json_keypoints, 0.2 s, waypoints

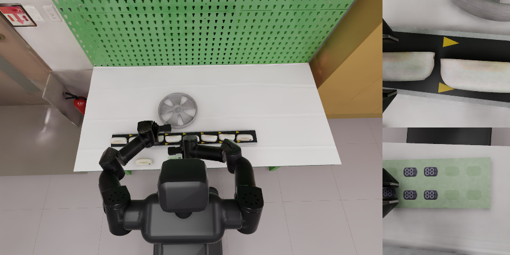R 379 -11 21, 0 0 -100, 100 8 0, 12. L 490 217 67, 1 -2 -100, -99 -12 -1, 63. Camera -23 -20 1427, 40 -1 -92, 0 -100 1
{"right": {"points": [379.2, -11.3, 141.3, 363.0, -12.0, 21.3, 394.4, -9.5, 21.2]}, "left": {"points": [488.4, 219.4, 186.7, 448.9, 211.9, 66.3, 531.2, 222.3, 67.2]}}

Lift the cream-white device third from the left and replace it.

{"right": {"points": [384.3, -18.5, 175.4, 372.5, -12.8, 55.7, 392.4, -11.0, 55.5]}, "left": {"points": [487.9, 218.6, 174.3, 447.2, 210.6, 54.0, 530.9, 221.1, 54.6]}}
